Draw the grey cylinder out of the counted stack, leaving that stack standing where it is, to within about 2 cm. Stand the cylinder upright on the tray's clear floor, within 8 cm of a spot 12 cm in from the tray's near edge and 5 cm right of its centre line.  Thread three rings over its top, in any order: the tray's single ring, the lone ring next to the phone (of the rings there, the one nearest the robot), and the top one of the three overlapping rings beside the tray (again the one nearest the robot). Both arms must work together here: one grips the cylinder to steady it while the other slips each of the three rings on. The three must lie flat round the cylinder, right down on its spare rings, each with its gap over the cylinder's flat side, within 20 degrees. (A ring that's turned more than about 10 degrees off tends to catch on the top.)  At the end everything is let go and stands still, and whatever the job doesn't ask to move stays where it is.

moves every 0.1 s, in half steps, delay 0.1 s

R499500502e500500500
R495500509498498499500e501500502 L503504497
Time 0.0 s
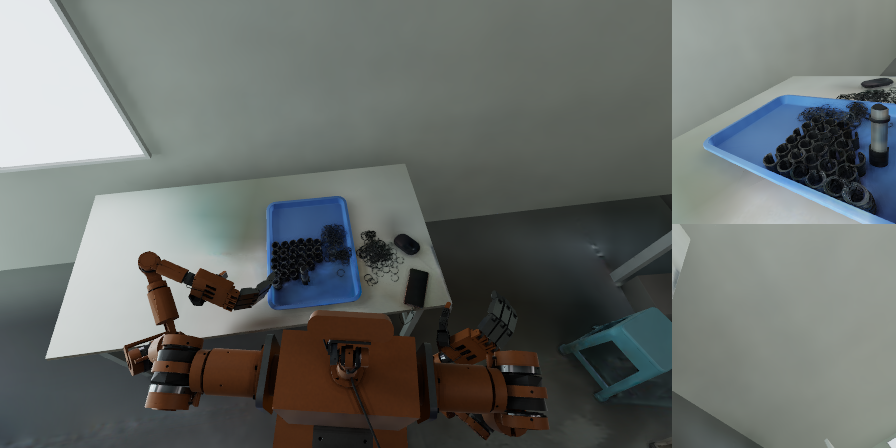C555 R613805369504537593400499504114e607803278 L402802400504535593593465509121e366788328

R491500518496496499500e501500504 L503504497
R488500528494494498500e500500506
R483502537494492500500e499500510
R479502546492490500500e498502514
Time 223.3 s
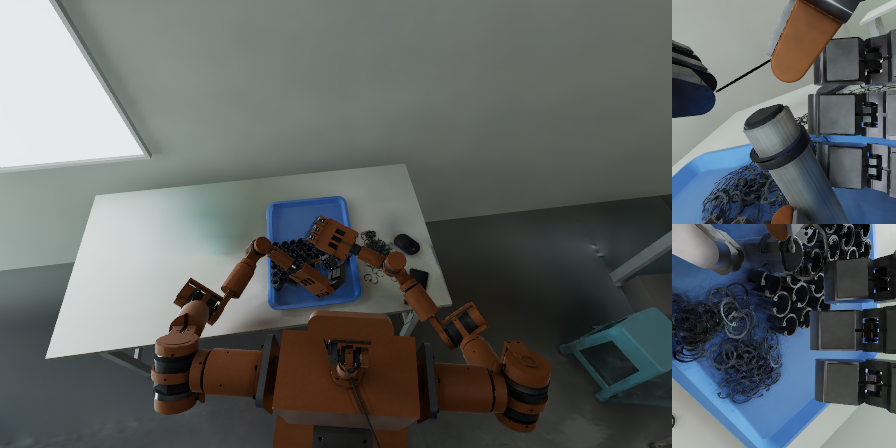C555 R485808429505599516519515403032e592785338 L486830429523510597596480479026e396778355

hold
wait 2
R500502500
R500504500500502500500
R499506502500504500500
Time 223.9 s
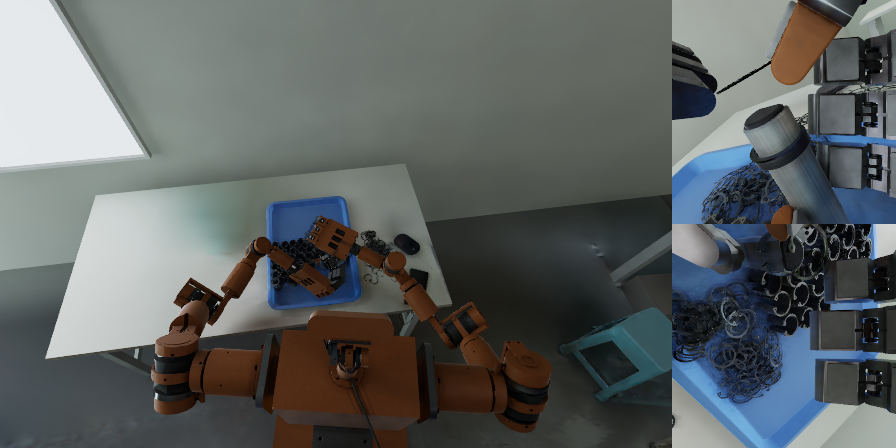C555 R485808429505599516519515403032e591785338 L486830429523510597596480479026e396778355

R499506502500504500500
R500506500500504500500
R500506500
R500504500500504500500
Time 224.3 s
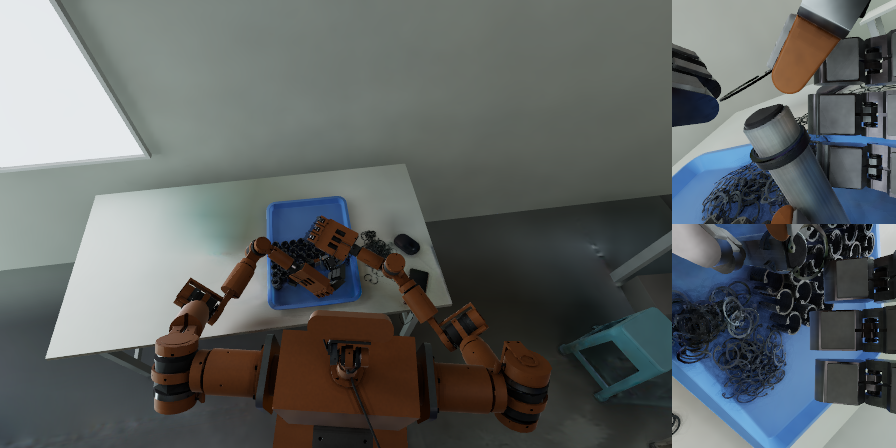C555 R485810430505599516516515402032e591786337 L486830429523510597596480479026e396778355

R499504502
R499504502501504498500
hold
hold
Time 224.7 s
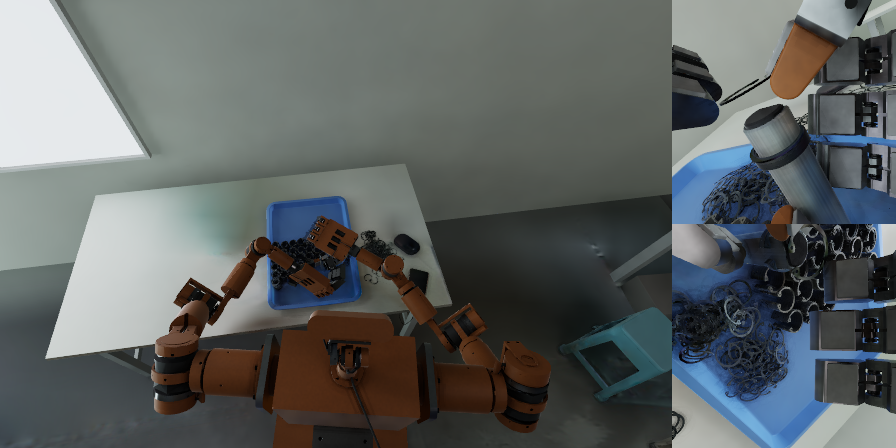C555 R485810430506599516514515402032e591786337 L486830429523510597596480479026e396778355

hold
hold
R500504500
R500504500
R499504498
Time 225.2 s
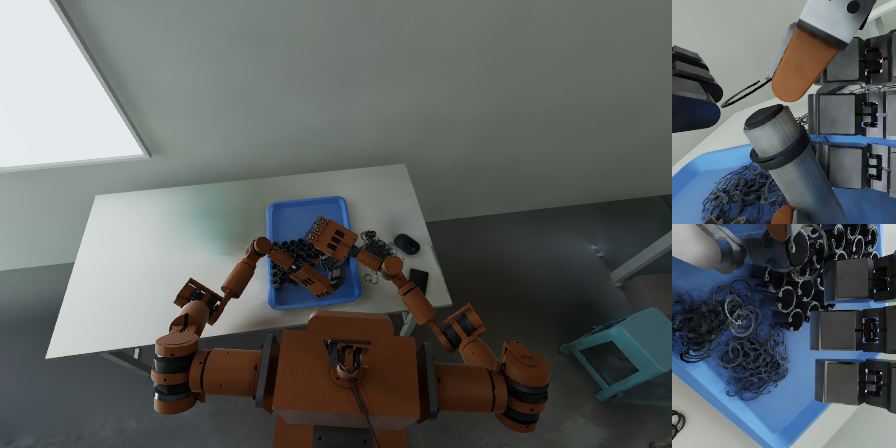C555 R485810430506598516513515402032e590787336 L486830429523510597596480479026e396778355

R501504498
R499506498
R500504500
R500504500
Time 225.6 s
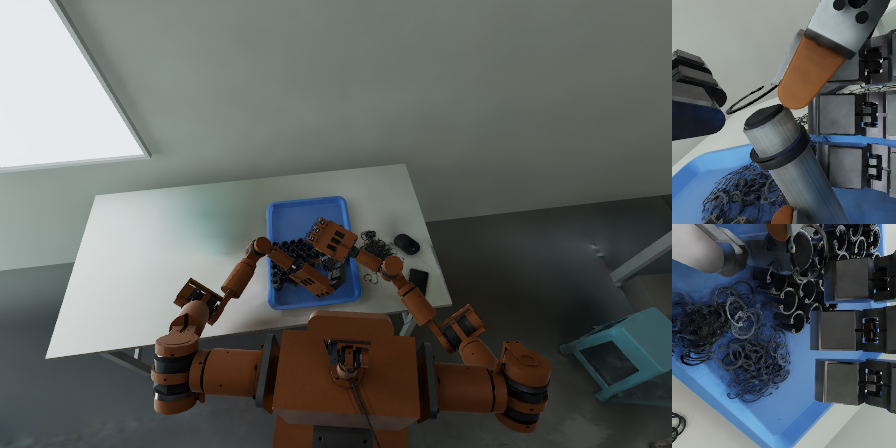C555 R485811430506598516513515402032e590787336 L486830429523510597596480479026e396778355

R498504499
R498504499
R501504498
R501506498
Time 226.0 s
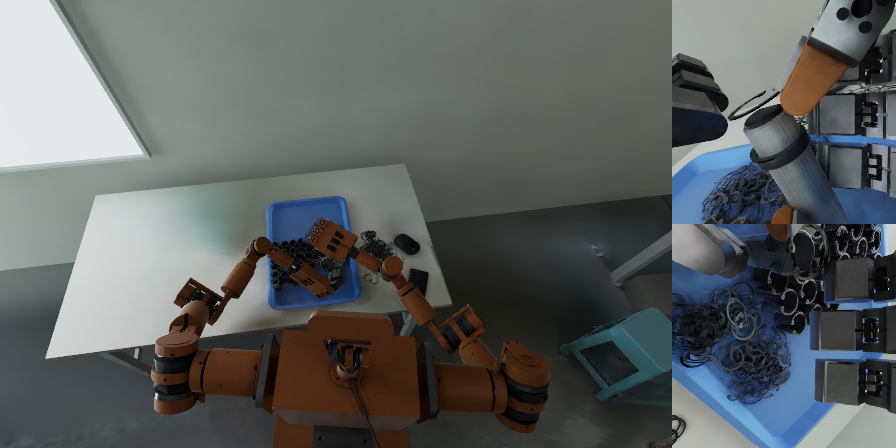C555 R484812430506598516514515402032e590787336 L486830429523510597596480479026e396778355

R500506500
Re507498506
Re509498507
R497500497
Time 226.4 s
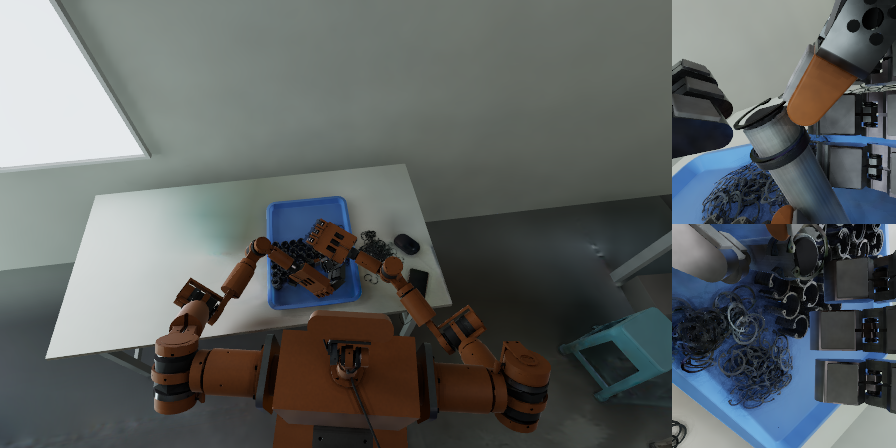C555 R484814429506599516514515402032e590787335 L486830429523510597596480479026e396778355

hold
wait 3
R499500502
R499498504
R499498504
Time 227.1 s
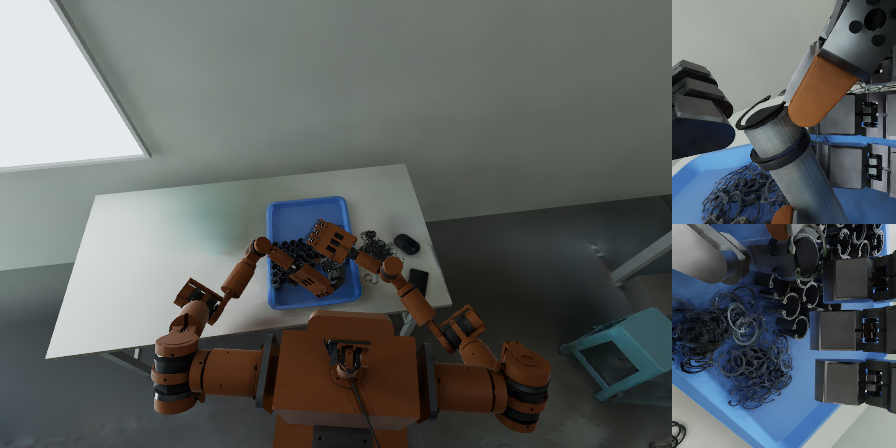C555 R484813429506599516514515402032e590787336 L486830429523510597596480479026e396778355

hold
hold
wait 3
R500502500
R498504499
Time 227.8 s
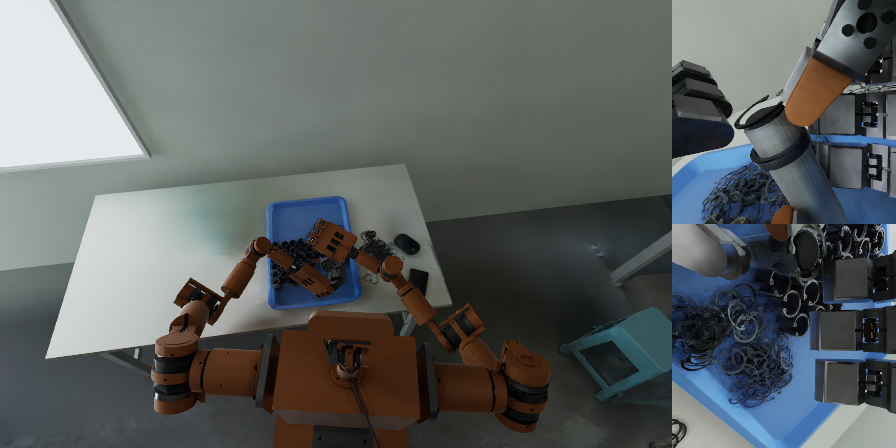C555 R484814430506599516513515402032e590787336 L486830429523510597596480479026e396778355

R499504498
R499504498
hold
hold
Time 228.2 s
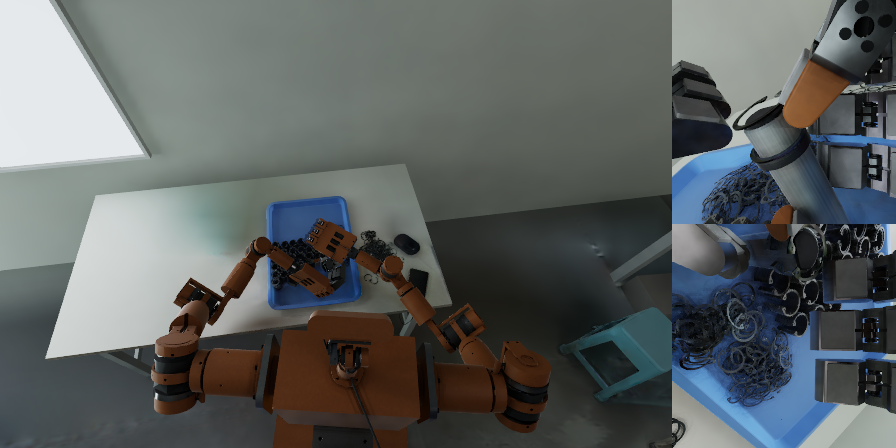C555 R484814430506598516513515402032e590787336 L486830429523510597596480479026e396778355

hold
hold
hold
R499500498
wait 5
R501502498
R501504498
R499506498
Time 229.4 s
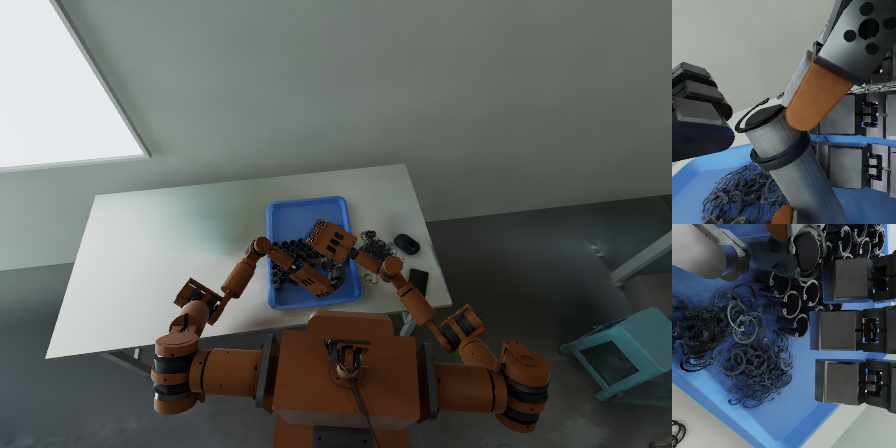C555 R484814430506599516513515402032e590787336 L486830429523510597596480479026e396778355

R500504500
R500502500
hold
hold
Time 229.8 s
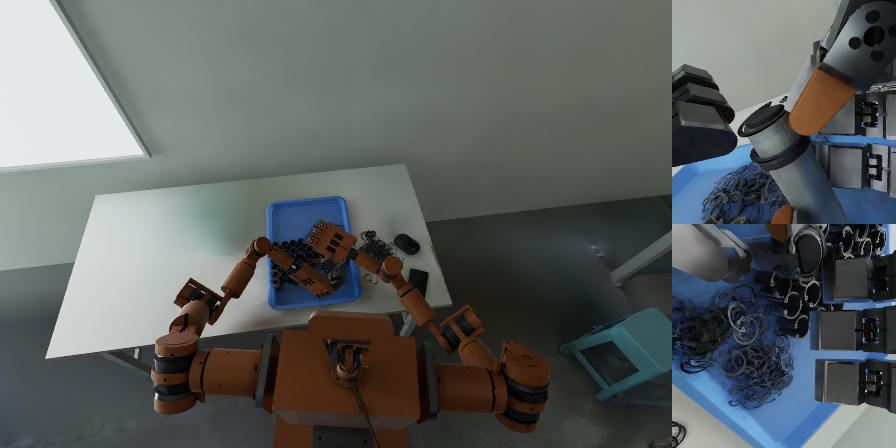C555 R484815430506598516513515402032e590787336 L486830429523510597596480479026e396778355

hold
R498502499
R500504500
hold
R500504500
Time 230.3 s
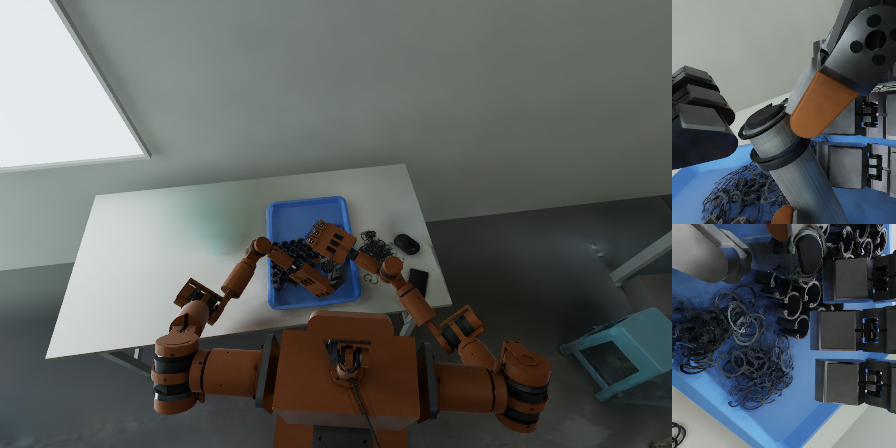C555 R484815429506598516514515402032e589787336 L486830429523510597596480479026e396778355

R500504500
hold
hold
hold
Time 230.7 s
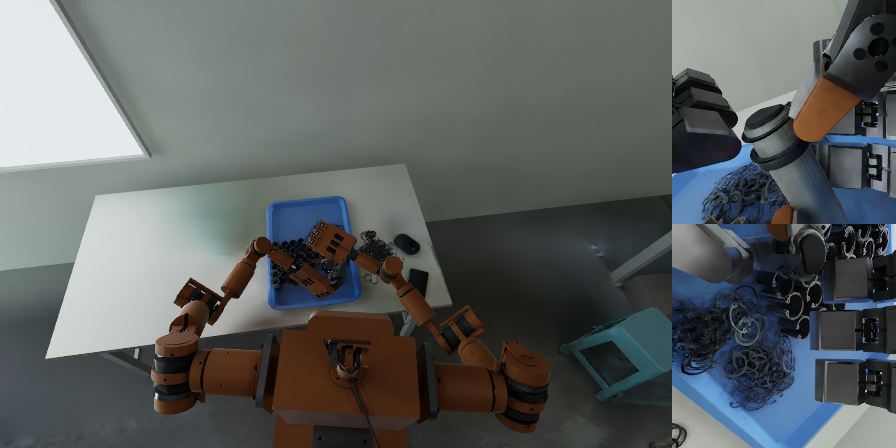C555 R484815430506598516513515402032e589787335 L486830429523510597596480479026e396778355

hold
R499500498500500500510
R501502498500500500510
R501504498500500500512
R501502498500500500510
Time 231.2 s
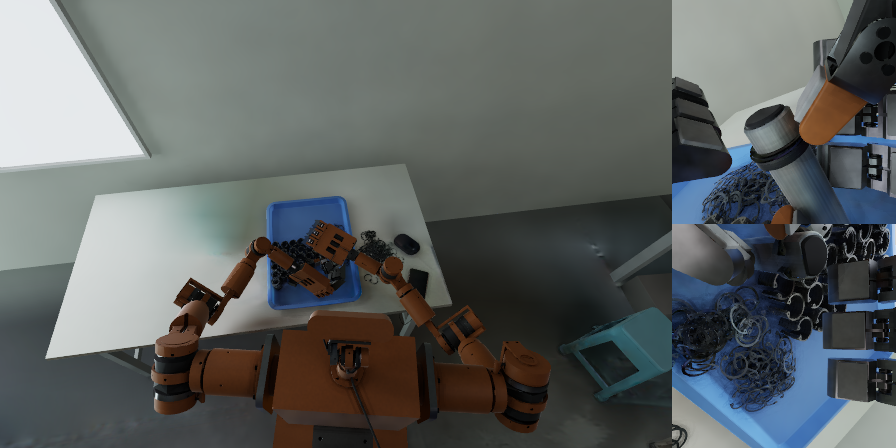C555 R484816429506598516513515402046e589787335 L486830429523510597596480479026e396778355

hold
hold
hold
hold
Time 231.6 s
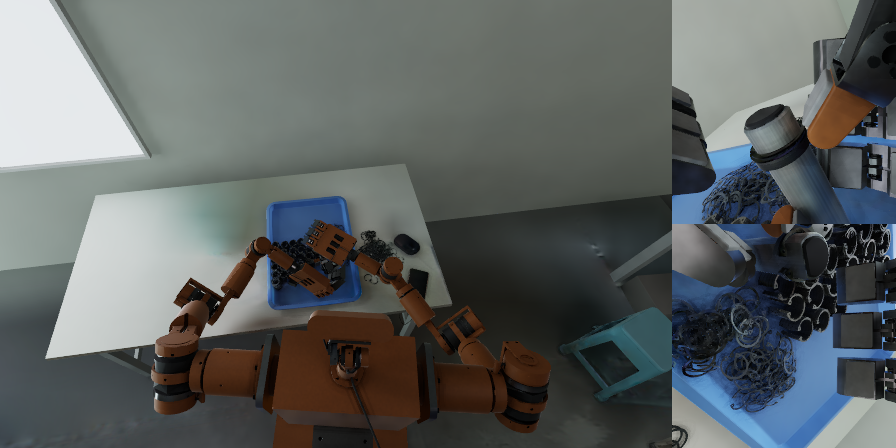C555 R484816429506598516513515402052e590787335 L486830429523510597596480479026e396778355

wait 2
R502454499
R502408499
R537406500
R573424498507500498500
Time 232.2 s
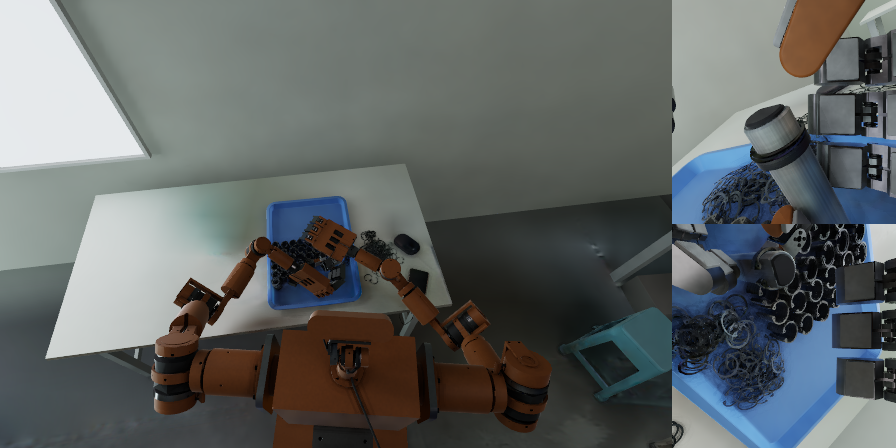C555 R484804427504599514514513402052e595786338 L486830429523510597596480479026e396778355

R566462500505502497500
R542486499
R530492498
R526492495
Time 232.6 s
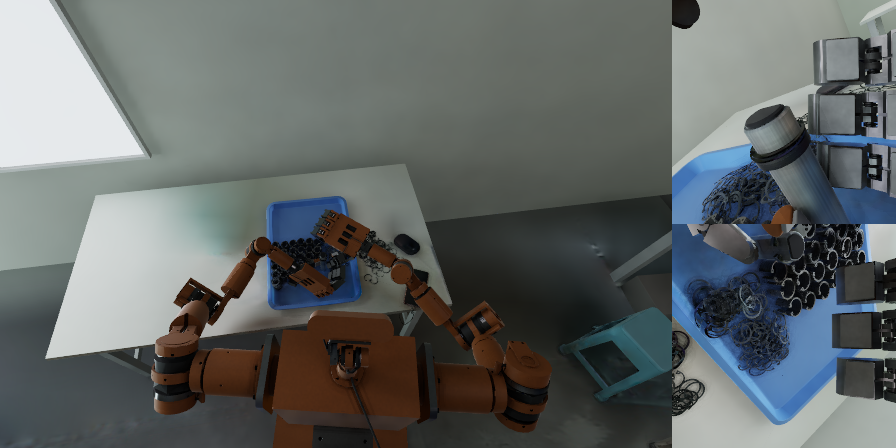C555 R495796427506599516514515402052e604787338 L486830429523510597596480479026e396778355

R528492498
R528492496
R528492496
R526492497
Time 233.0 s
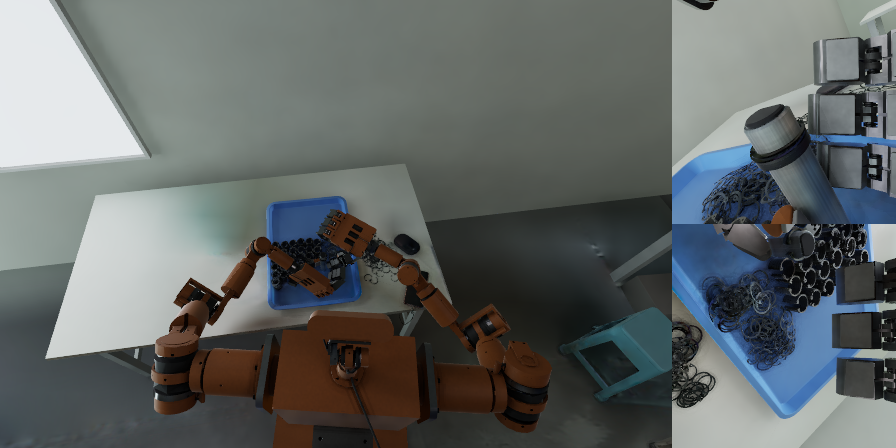C555 R500794426506599516514515402052e609787337 L486830429523510597596480479026e396778355

R526498497501496498500
R528504498501494496500
R528506496499494496500
R530506498499496496500
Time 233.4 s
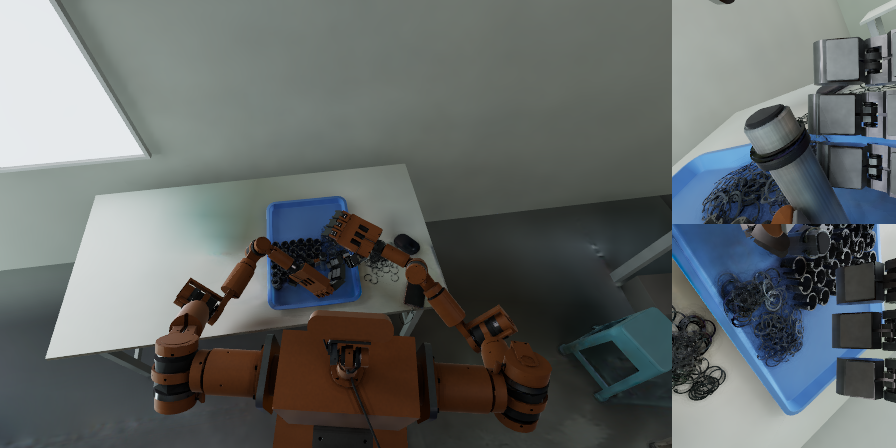C555 R506795425507598516516515402052e614787337 L486830429523510597596480479026e396778355

R528506498499496496500
R528506498499494496500
R528504496501494496500
R526504497
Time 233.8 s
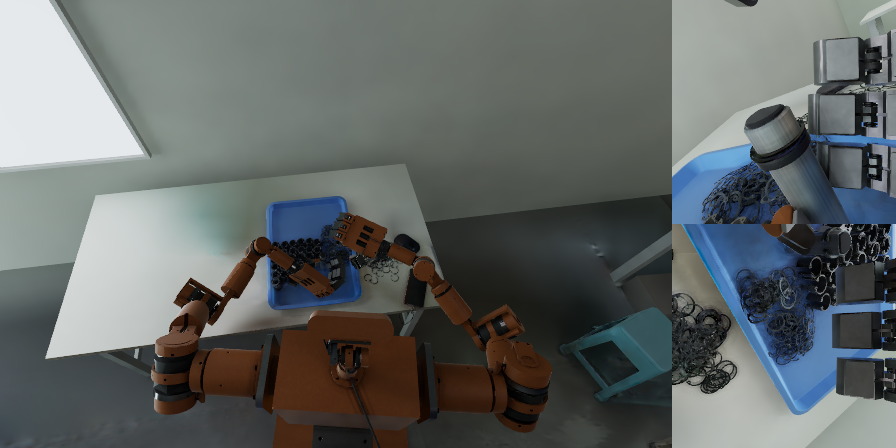C555 R512796424509598516521514403052e619786338 L486830429523510597596480479026e396778355

R525508499499496496509
R526510497499494496509
R526510497499494496500
R526512497499494496500
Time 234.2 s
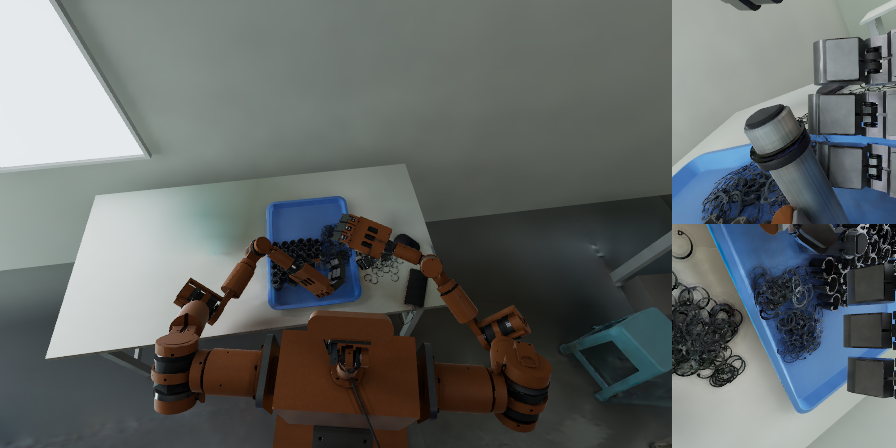C555 R517798423511598517525514404061e622784338 L486830429523510597596480479026e396778355

R528512498500492494500
R528510498500492494500
R525510499499494496500e505500497
R523510498499494496500e501502496
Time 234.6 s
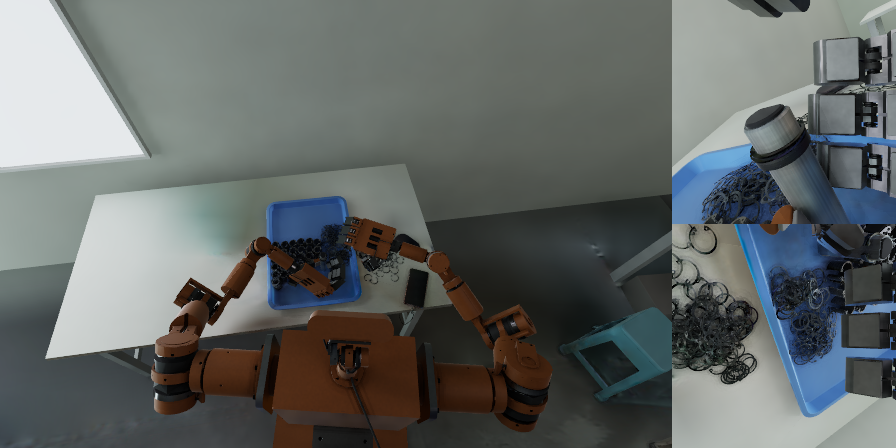C555 R522800423515597518530513406061e625783338 L486830429523510597596480479026e396778355

R523508498501494496505
R526510497499494496505
R528510498499494496500
R528510498500494494500
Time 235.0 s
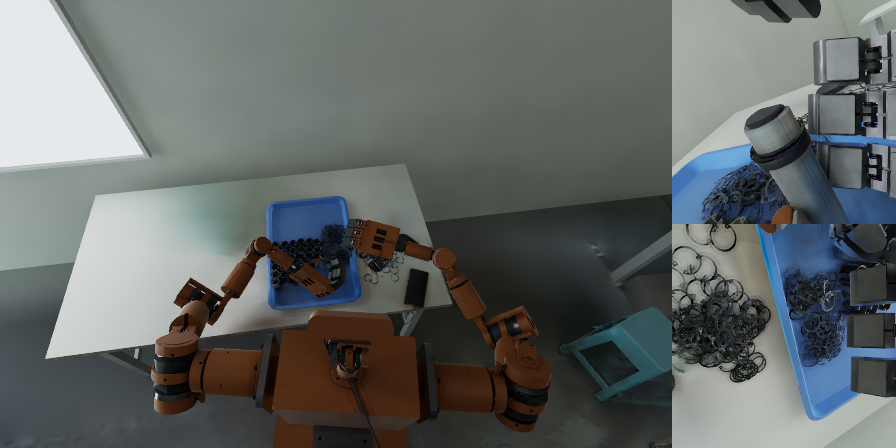C555 R527802422517597518535511407065e627783338 L486830429523510597596480479026e396778355

R526510497500494494500
R526512497499494496500
R528512498499492496500
R525510499501494496500
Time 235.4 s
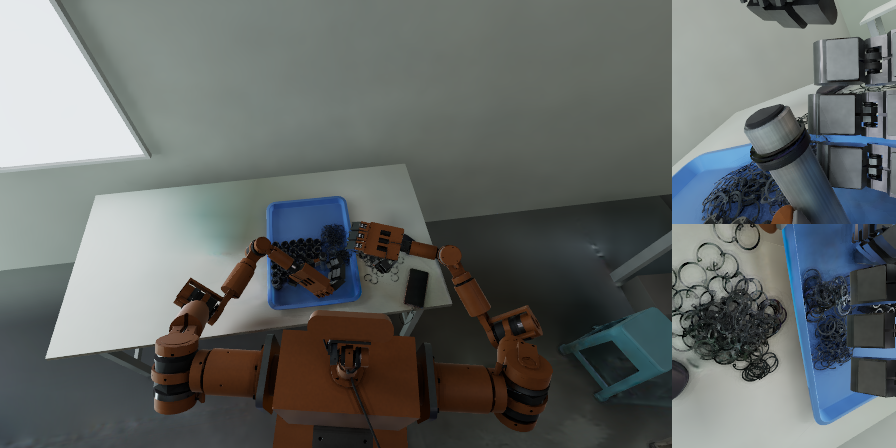C555 R533805422520596519539510409065e629781338 L486830429523510597596480479026e396778355

R523508498501494496506e500500500
R524510496499494496506
R526510497499494496500
R528512498500492494500
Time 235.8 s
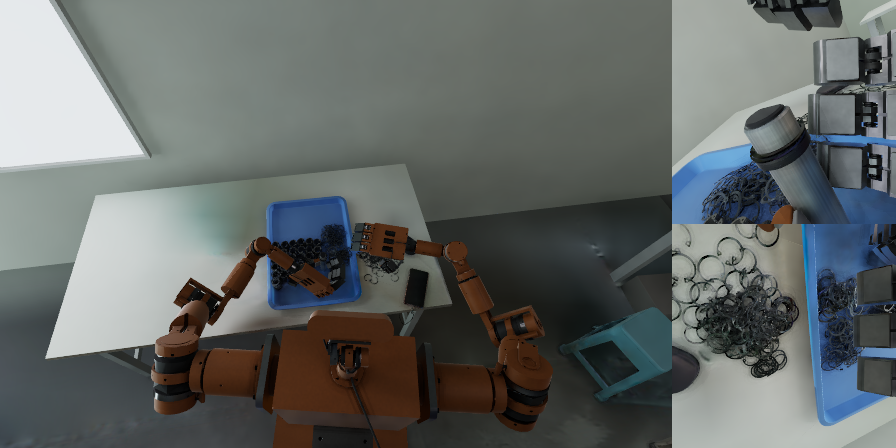C555 R538806422522595520544509410071e630780339 L486830429523510597596480479026e396778355

R528512498500492494500
R526510497499494496500
R526510497499494496500
R525510499501494496500e496500501
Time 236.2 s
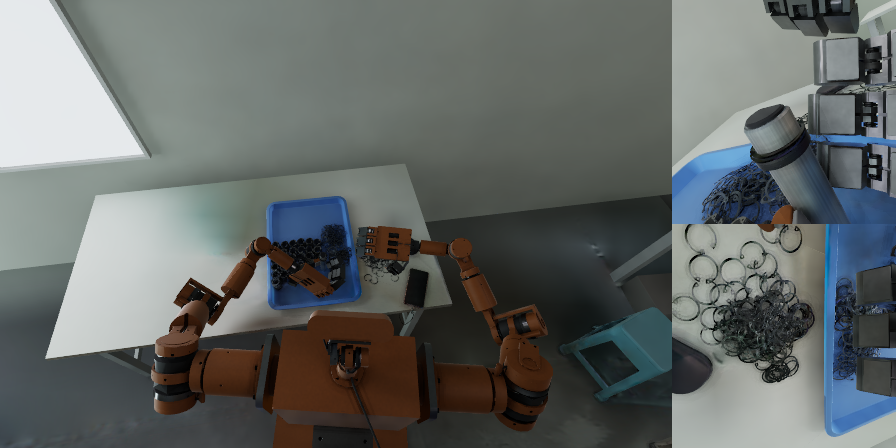C555 R544809421524595521548507413071e632779340 L486830429523510597596480479026e396778355

R525510499501494496505e494502500
R525510499500494494505
R524512495500494494500
R526510497500494494500
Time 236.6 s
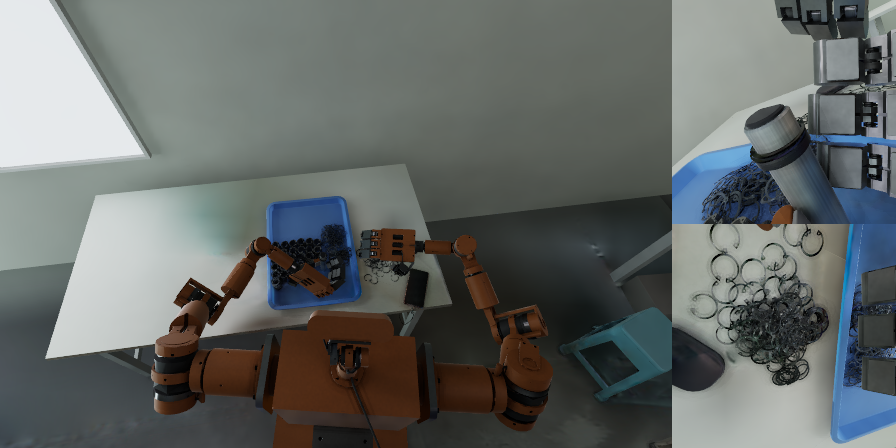C555 R549811421527594523553505415075e632779340 L486830429523510597596480479026e396778355

R527510499499494496500
R527510499499494496500
R526512497499492496500
R524510496501494496500e491500504
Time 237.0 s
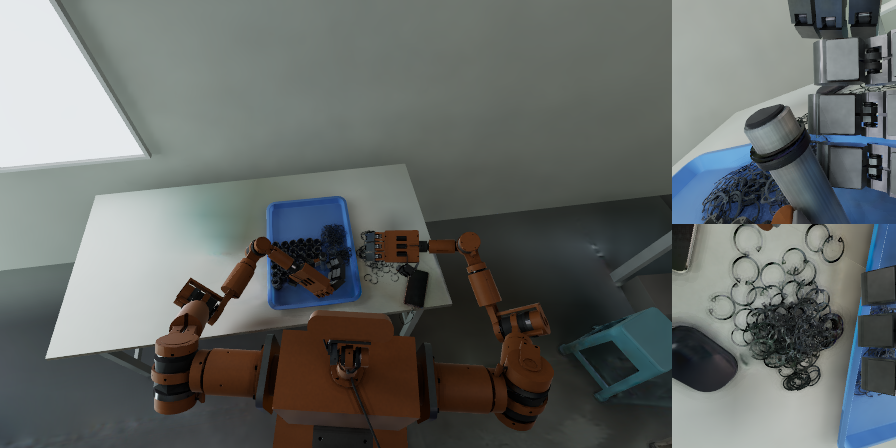C555 R554814420529593524557503418076e633777342 L486830429523510597596480479026e396778355

R524508496499494496506e491502504
R529510500500494494506
R526512497500492494500
R525510499502494494500
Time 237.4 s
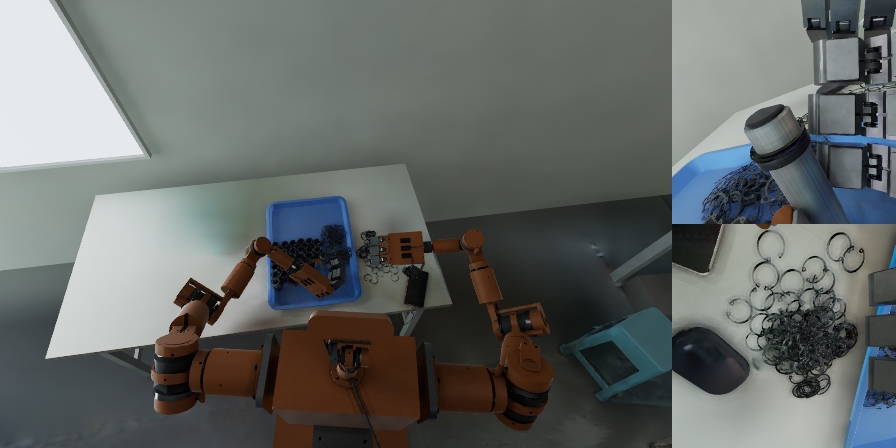C555 R560816420531592525561501421081e632776343 L486830429523510597596480479026e396778355

R525510499499494496500
R528512498499494496500
R528510498499494496500e492498506
R526510497499494496500e488500505
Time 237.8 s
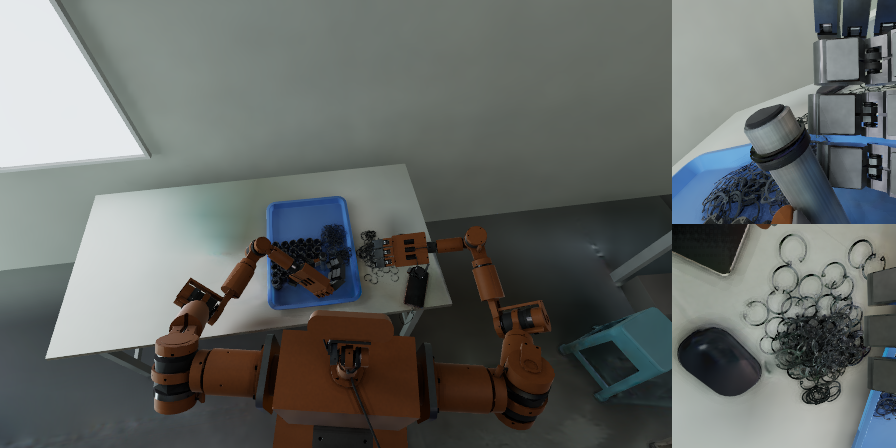C555 R565818419533591526564499423081e633774344 L486830429523510597596480479026e396778355

R523510498501494496505
R520508497501494496505
R517506499499496496500
R515506500499496496500
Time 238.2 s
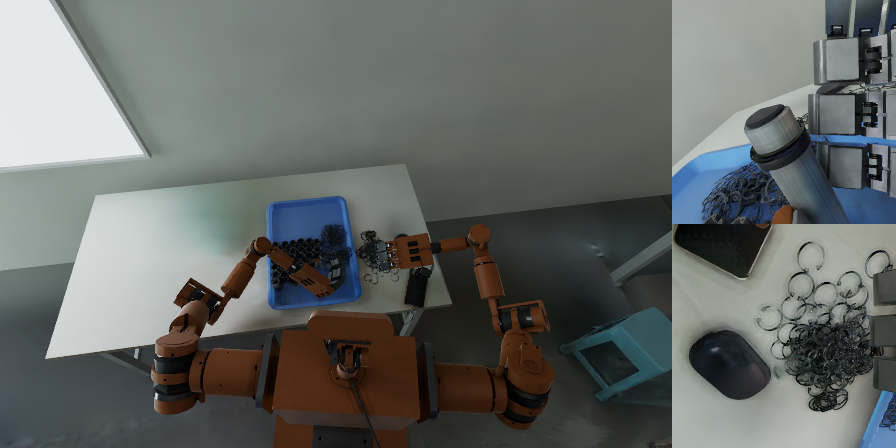C555 R570820419534590528567497426086e632774345 L486830429523510597596480479026e396778355

R515506500
R513504498501496498500
R513504498e487502502
R511504499501498498500e485504502
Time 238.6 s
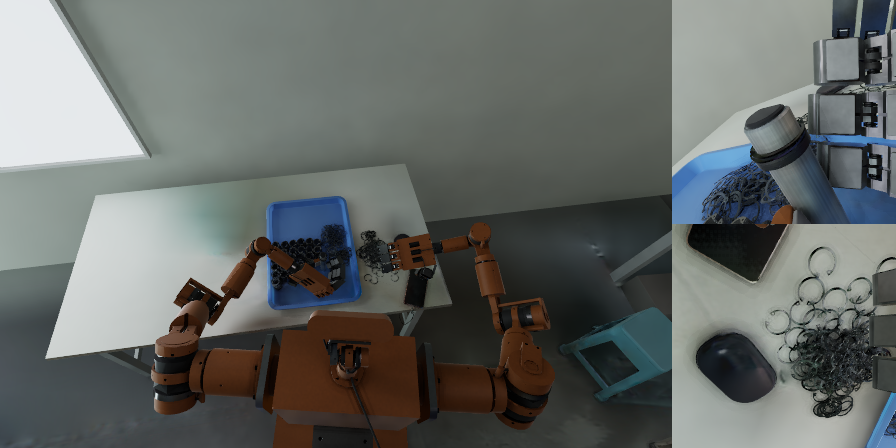C555 R573821419536589529569496428086e632773346 L486830429523510597596480479026e396778355

R510504501501498496500
R507504498
R508504500
R508504500498498499500
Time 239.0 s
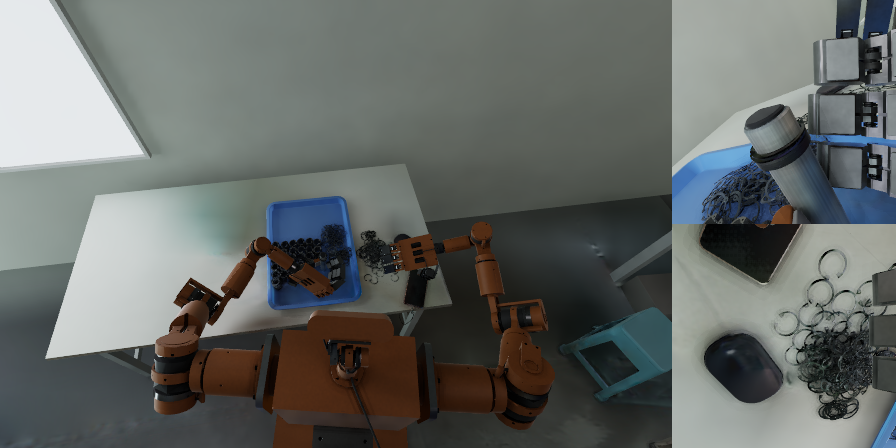C555 R575822419537588530570495428086e631773346 L486830429523510597596480479026e396778355

R506502500
R506500500501498498500
R504502499
R504502499e485504502
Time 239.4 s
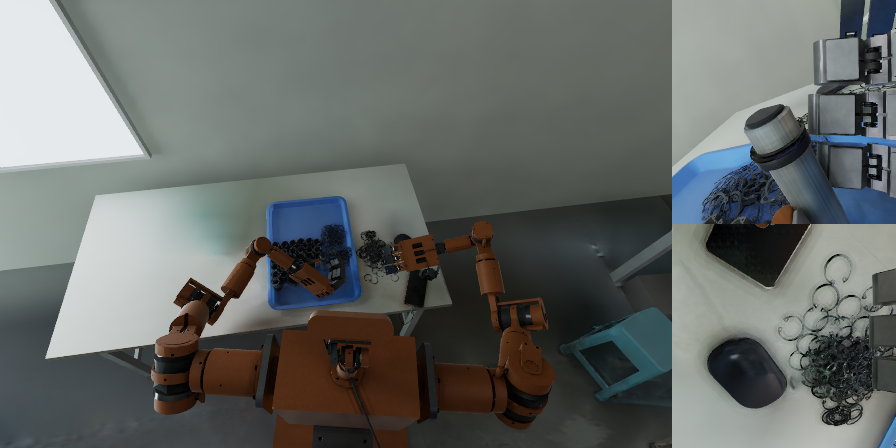C555 R576823418537588529570494429086e630772347 L486830429523510597596480479026e396778355

R504502499e482504503
R504500501501498498500
R504504499
R504502499
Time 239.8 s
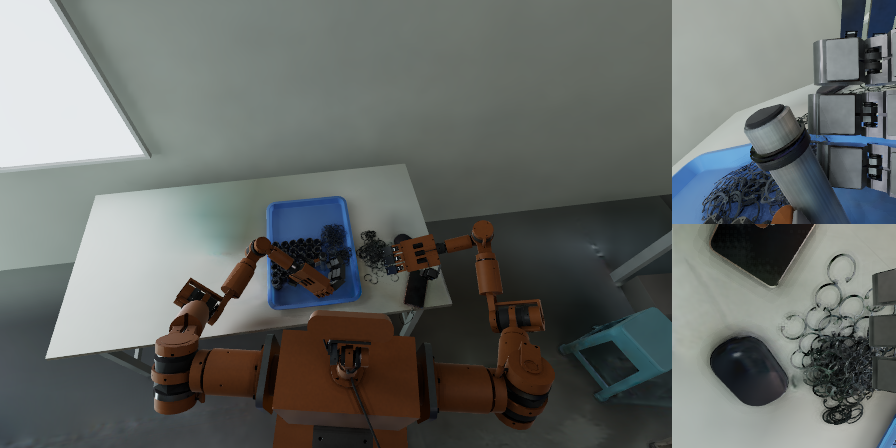C555 R577823418538588530571494430086e629773347 L486830429523510597596480479026e396778355

R504502499
R504500501500498500500
R504502499
R504502499
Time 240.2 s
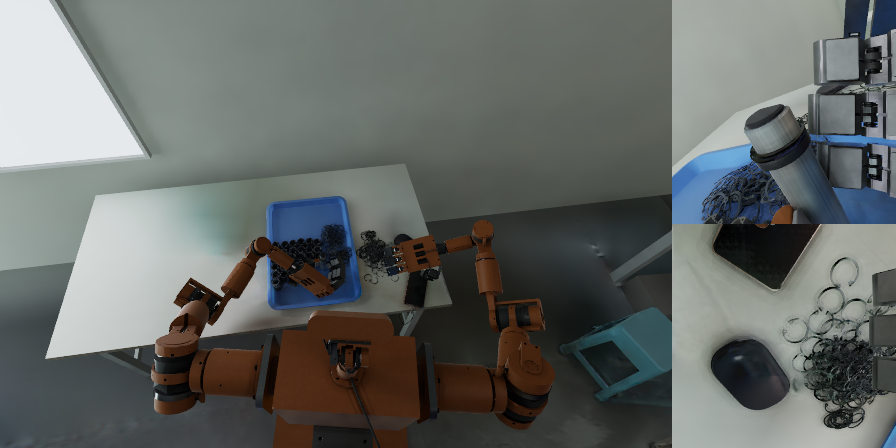C555 R578823418538587530572493430086e629772348 L486830429523510597596480479026e396778355

R504502499
Re489500503
Re489502503
hold
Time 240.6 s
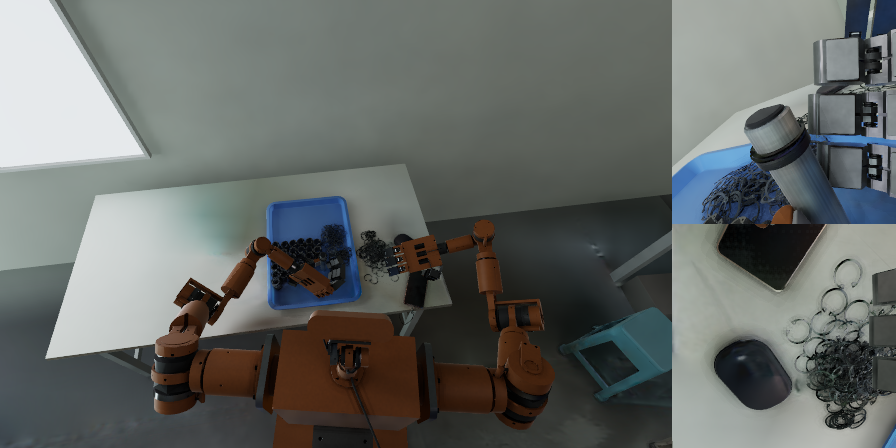C555 R579823419538587531572494431086e628772348 L486830429523510597596480479026e396778355

hold
hold
hold
hold
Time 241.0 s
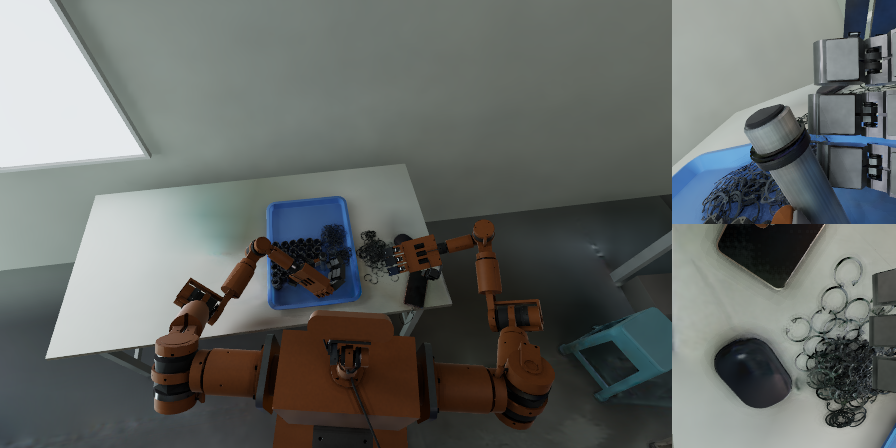C555 R579823419538587531572494431086e627772348 L486830429523510597596480479026e396778355

R498508499
R496514499
R496516499
R498514501
R498514501
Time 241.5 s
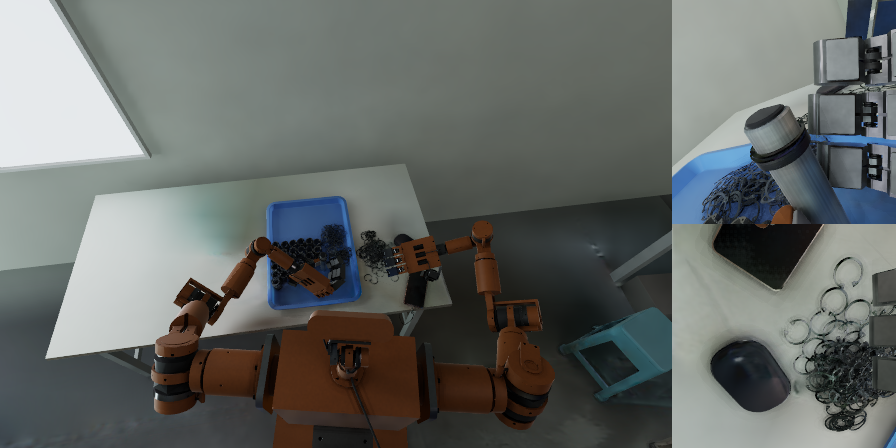C555 R578826418537587531572494431086e627773348 L486830429523510597596480479026e396778355

R496512499
R496510499
R498510499
R498510499e484502504
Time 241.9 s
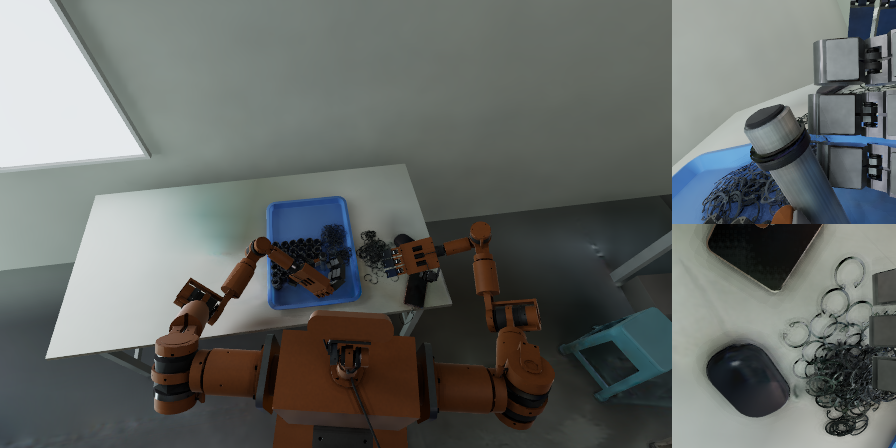C555 R577828419537587531572494431086e626773348 L486830429523510597596480479026e396778355

R498508499e484502504
R498506499
R498506499
R498506499
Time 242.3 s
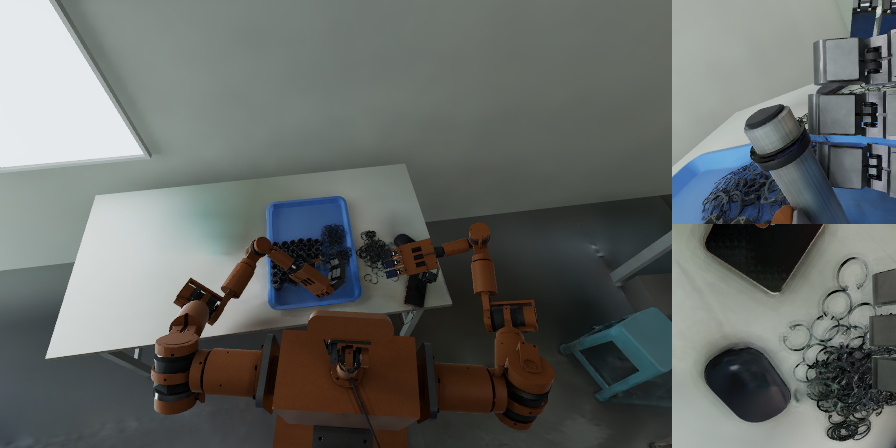C555 R577830418538587531572494431086e624774348 L486830429523510597596480479026e396778355

R498506501
R500506500
R500504500
R498504499
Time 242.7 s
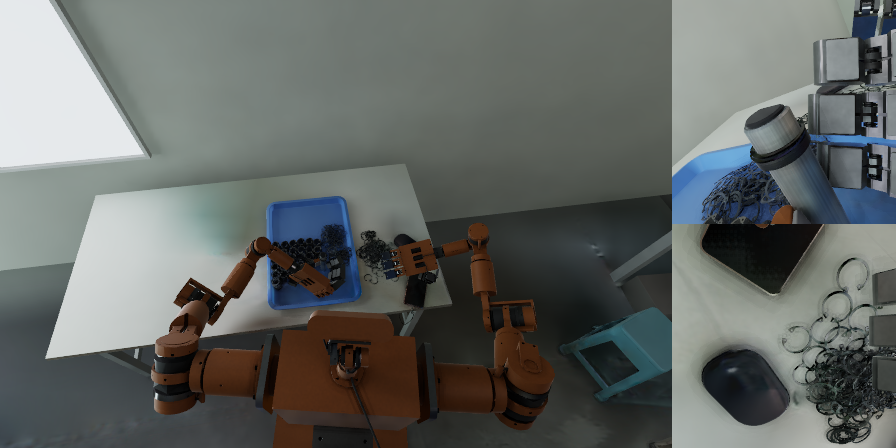C555 R577831418537587531572494431086e624774348 L486830429523510597596480479026e396778355

R498504499
R498504499
R498506501
R499506502e486500504
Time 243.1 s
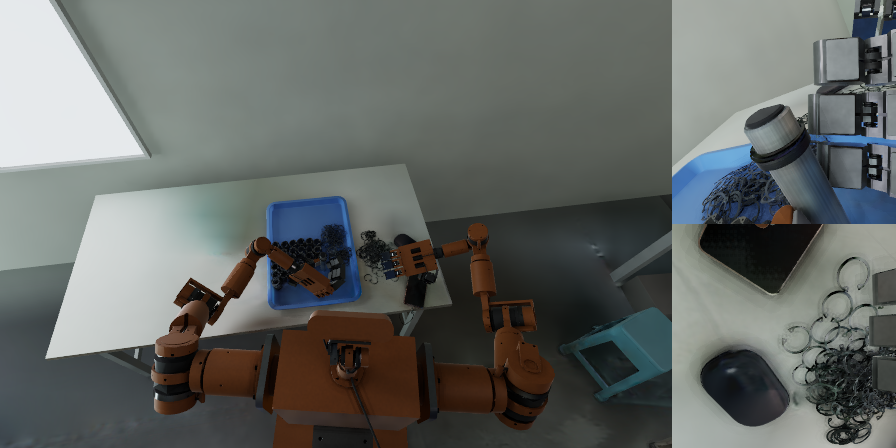C555 R577832418537587531572494431086e623774348 L486830429523510597596480479026e396778355

R500504500
R498504499
hold
hold
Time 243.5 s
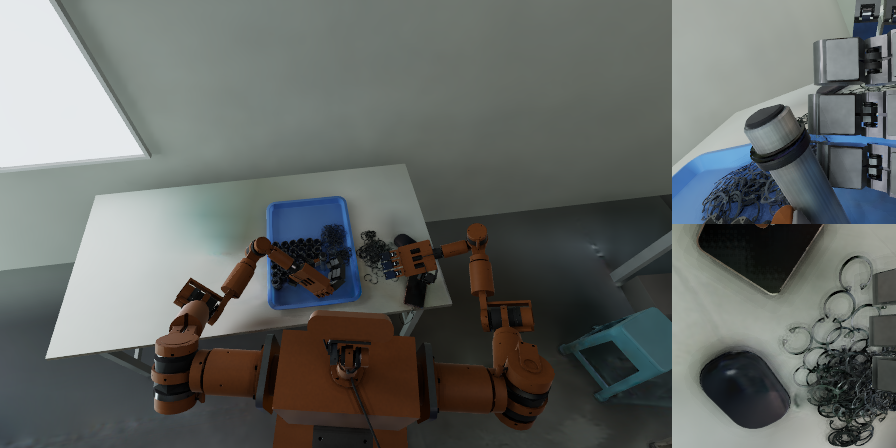C555 R577833419538587531572494431086e622774348 L486830429523510597596480479026e396778355

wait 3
R501502498
R502502499
R504504499
R504504499
hold
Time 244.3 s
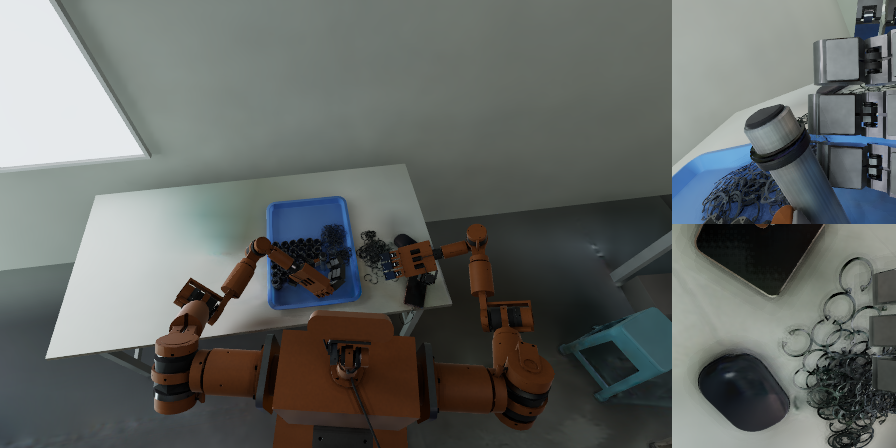C555 R577833418537587531572494431086e622774348 L486830429523510597596480479026e396778355

R500502500
R500504500
R500504500
R500504500
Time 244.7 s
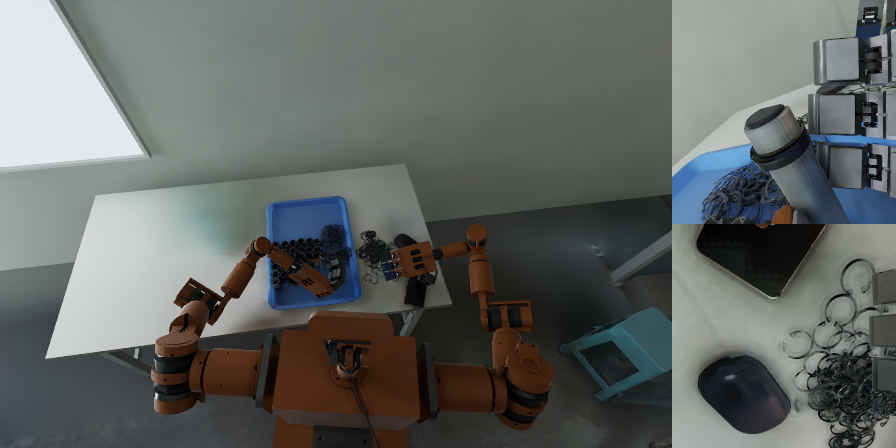C555 R577834418537587531572494431086e622774348 L486830429523510597596480479026e396778355

R500504500
R500504500
R500506500
R500500500
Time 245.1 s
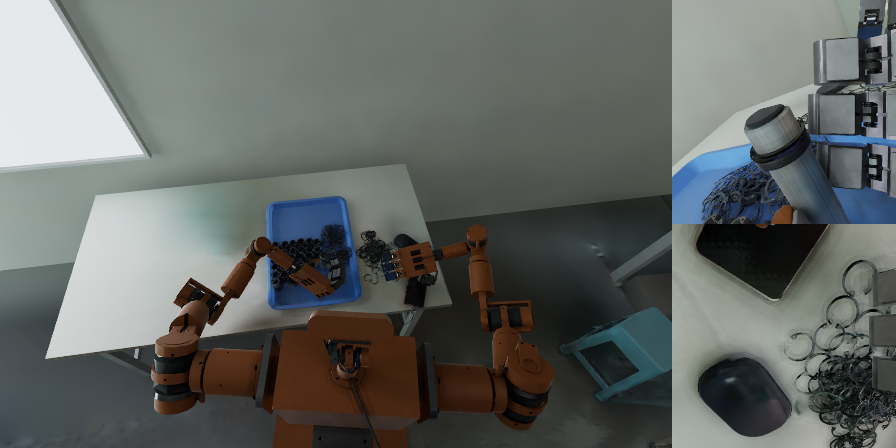C555 R577835418537588531572494431086e622774348 L486830429523510597596480479026e396778355

R500500500
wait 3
R500502500501498498500
R499502489501502498500
R498500477500506500500
